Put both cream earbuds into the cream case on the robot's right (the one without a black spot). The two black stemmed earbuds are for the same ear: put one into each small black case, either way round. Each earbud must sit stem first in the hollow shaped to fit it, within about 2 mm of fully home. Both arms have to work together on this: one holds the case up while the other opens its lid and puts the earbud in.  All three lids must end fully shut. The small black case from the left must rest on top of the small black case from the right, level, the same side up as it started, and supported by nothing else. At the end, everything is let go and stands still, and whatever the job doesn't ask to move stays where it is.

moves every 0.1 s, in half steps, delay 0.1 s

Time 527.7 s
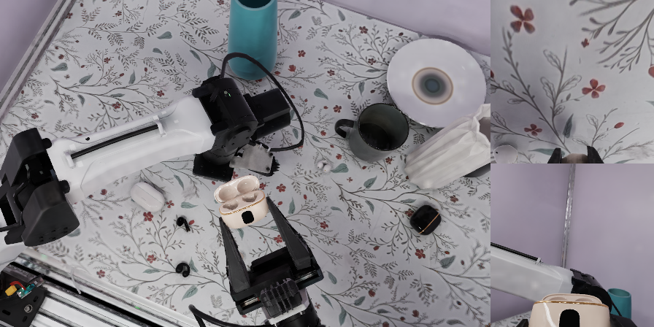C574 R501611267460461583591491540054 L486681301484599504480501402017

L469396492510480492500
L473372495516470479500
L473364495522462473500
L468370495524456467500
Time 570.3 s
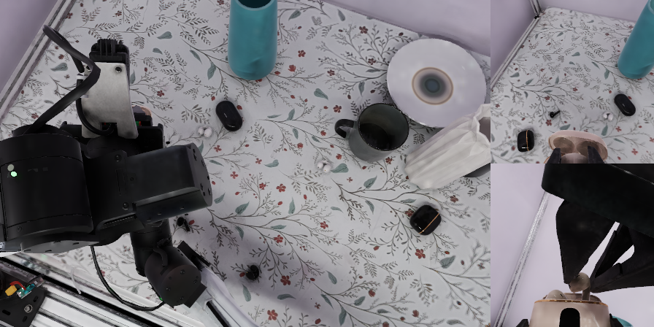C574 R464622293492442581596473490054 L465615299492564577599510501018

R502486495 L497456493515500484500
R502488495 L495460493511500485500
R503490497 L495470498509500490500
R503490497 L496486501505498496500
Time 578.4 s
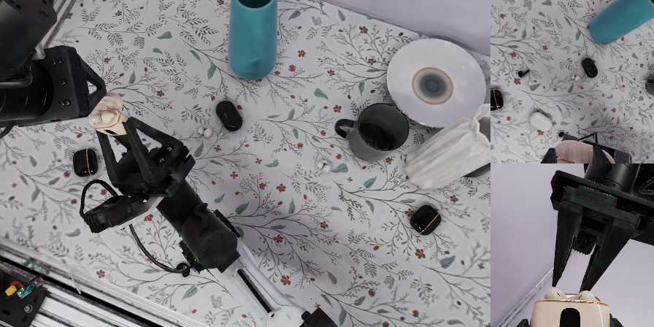C574 R460613294453428551579440487054 L456608302528588539595469502025

R495522491532492460500 L481492477462534472500
R496526491532492460500 L486496473464536473500
R500530489532490460500 L487502471466538472500
R502526495524494472500 L505506492475532479495
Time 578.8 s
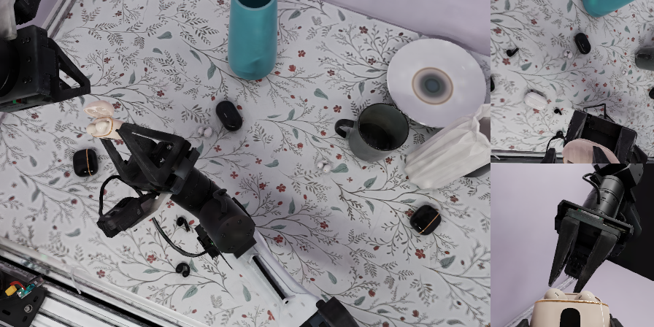C574 R459614292437430535567429480054 L452608302541589519591458499025

R502522499513498482500 L519506510484524487495
R501518502503500490500 L526500518493516492492
R501514504 L532510518496510495492
R504514509 L528514511497504497493
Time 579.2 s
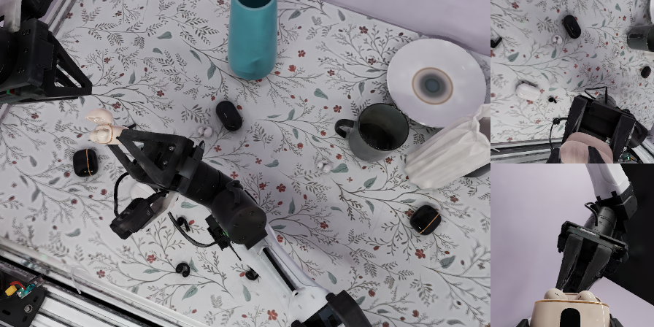C574 R459616291430434526561425475054 L454610303547588507588453494015

R504512509 L526512505
R504508509 L524510506
R505506509 L524512506
R505500507 L524510508
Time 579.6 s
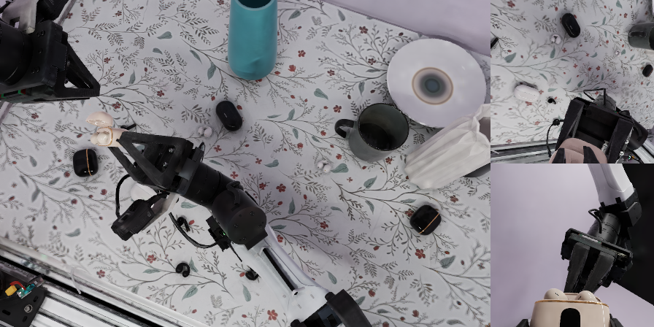C574 R459618291429435527560424475054 L455611303547588506588453493012

R504496505 L525514510
R504492505 L525512510
R504492505 L525512510
R503492503 L521510509
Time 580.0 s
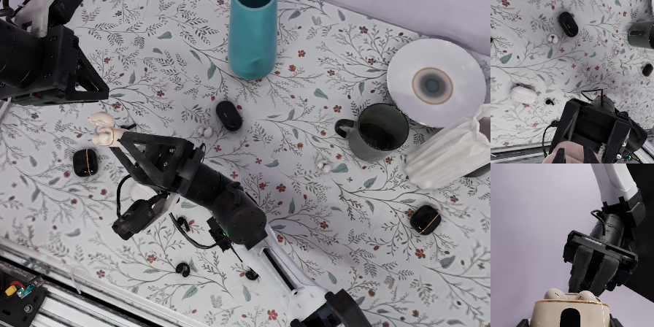C574 R459619291429435528560424476054 L457613303548588506588452492012

R503492503 L517508511
R501494502 L512504510
R500494500 L510502509
R500494500 L510502509
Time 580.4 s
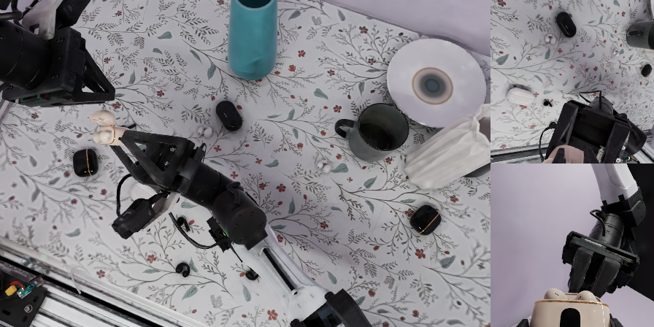C574 R460618292430435529560424476054 L458614303548587506587452492012

R500494500 L510502509
R500494500 L507504508
R500494500 L507504506
R501492497 L504504505
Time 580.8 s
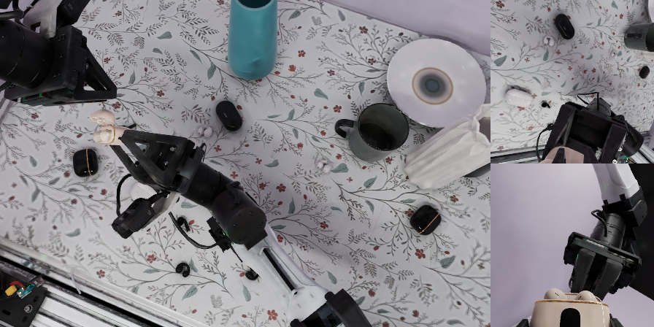C574 R460619292429435529560424476054 L459614304549587506587451493012

R501492497 L501504504
R501492497 L501502502
R501492497
R501492497
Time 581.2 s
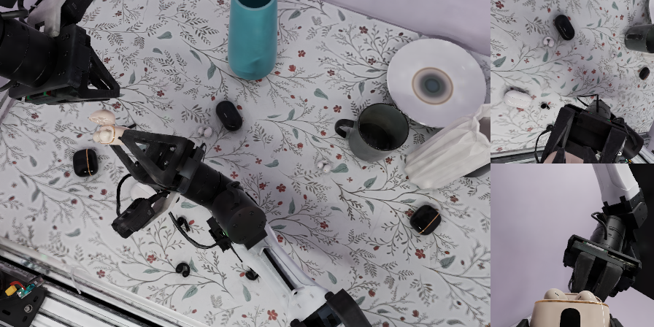C574 R459619292429436529560424476054 L460615304549587506587451493012

R501492497
R501492497 L497502493
R501492497 L497506486498502501500
R501492497 L497510480
R501492497 L495506476
R501494497 L489494472
R501494497 L482480470504500494500
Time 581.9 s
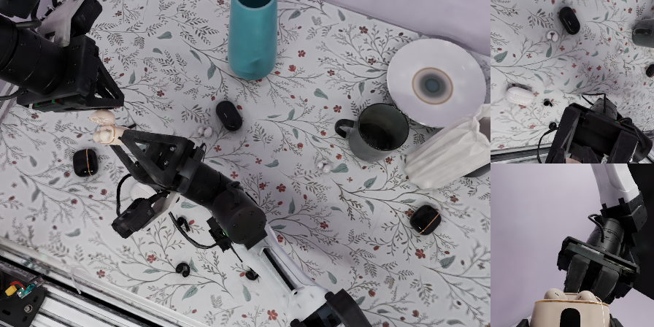C574 R459619292429436529560423476054 L460619303547588504588453494012

R502494499 L476474464
R502494499 L474476461
R502494499 L477480462
R502494499 L480488465
